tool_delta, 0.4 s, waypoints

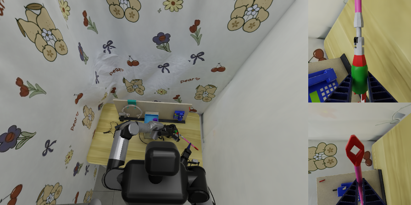R 327 1276 383, 56 16 82, -10 99 -12, 9. L 212 1292 502, 63 74 23, -51 62 -59, 26. Camera 1413, 2 85 52, 100 -2 0

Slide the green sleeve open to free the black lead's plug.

R509500500501501500491 L486501498500498498474
